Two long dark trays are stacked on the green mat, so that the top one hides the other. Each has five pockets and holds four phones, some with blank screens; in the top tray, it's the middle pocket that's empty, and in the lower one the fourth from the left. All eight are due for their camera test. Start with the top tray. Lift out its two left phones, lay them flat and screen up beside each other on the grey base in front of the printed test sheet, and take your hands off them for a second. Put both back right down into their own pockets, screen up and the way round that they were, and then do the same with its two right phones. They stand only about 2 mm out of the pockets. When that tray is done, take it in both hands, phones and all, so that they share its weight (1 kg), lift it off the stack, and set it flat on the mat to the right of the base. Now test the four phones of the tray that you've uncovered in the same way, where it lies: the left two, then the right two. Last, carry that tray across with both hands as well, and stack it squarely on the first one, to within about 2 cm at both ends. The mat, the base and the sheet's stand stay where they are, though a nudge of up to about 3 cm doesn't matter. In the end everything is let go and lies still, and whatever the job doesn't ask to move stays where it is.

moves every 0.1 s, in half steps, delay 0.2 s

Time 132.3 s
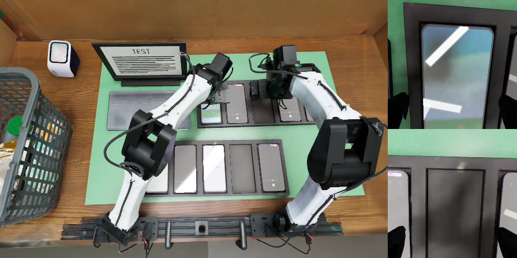C572 R570686343495596528600503509094 L513685340508596528599490506094

R504576473484504498500
R504570473481504499500
R504564473482502497500
R505562476484502498500
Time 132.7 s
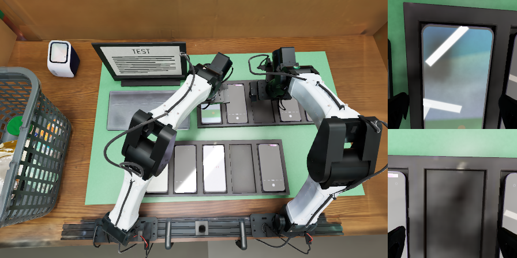C572 R570688343495596528600503508094 L513685340508596528599490506094

R505560476484502498500
R505562476484502498500
R503554478486502500500
R503532485491502499500
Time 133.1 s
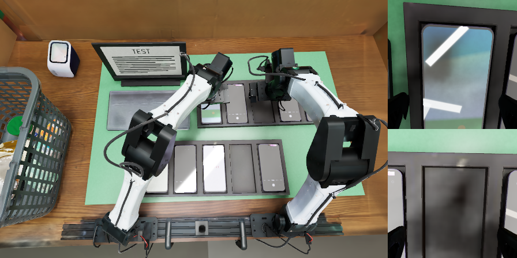C572 R571690342495596526600503508094 L513685340508596528599490506094

R502510497
R502508497
R502508497
R502508497
R502508497
R502508497
R502508497
R502508497
R502508497
R502508497
R502508497 L502494501
R502508497 L502488504
R502508497 L502484504504500498500
R502508497 L504480508
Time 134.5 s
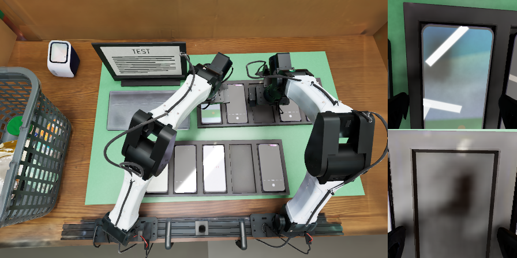C572 R571695340496597522600503508094 L513685340507596527599491506094

R502508497 L504484505
R502508497 L502484504
R502508497 L502484504
R502508497 L502484504
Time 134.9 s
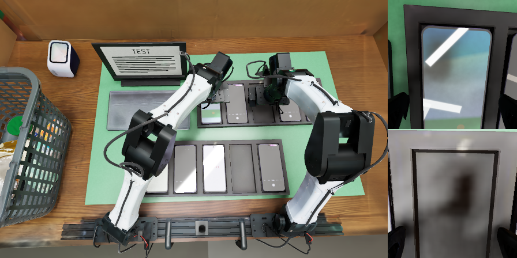C572 R571695340496597522600503508094 L513684340508596528599490506094

R502508497 L502484504
R502508497 L502484504
R502508497 L502484504
R502508497 L500486503
R502508497 L502488501
R502508497 L500490500
R502508497 L500490500
R502508497 L500490500
R502508497 L500490500
R502508497 L502490501
R502508497 L502490501
R502508497 L500492500
R502508497 L502494501
